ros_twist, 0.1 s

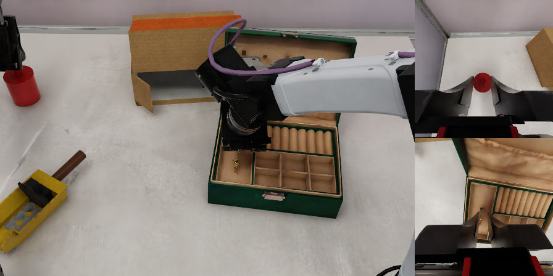R 313 -67 70, 60 1 -80, 6 -100 4, 19. L 510 396 120, 92 -2 -40, -3 -100 0, 39. Camera -246 -5 699, 67 0 -74, 1 -100 1

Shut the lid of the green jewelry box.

right_twist: {linear: {x: -0.004, y: -0.023, z: 0.108}, angular: {x: -0.04, y: 0.09, z: 0.07}}
right_gripper: {position: 0.020}
left_twist: {linear: {x: 0.000, y: 0.000, z: 0.000}, angular: {x: 0.00, y: 0.00, z: 0.00}}
left_gripper: {position: 0.040}
